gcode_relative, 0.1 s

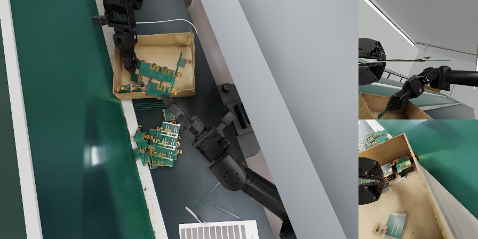R 447 -285 71, 17 56 -81, -57 -61 -54, 3. L 347 -72 228, 45 -87 21, -24 -34 -91, 3. Camera 356 117 766, -6 -19 -98, -95 30 0

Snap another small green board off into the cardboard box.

T1 G91 G1 X0.2 Y-0.2 Z-3.8 A0.0 B0.0 C0.0 S0.0
T2 G91 G1 X0.0 Y0.0 Z0.0 A0.0 B0.0 C0.0 S0.0
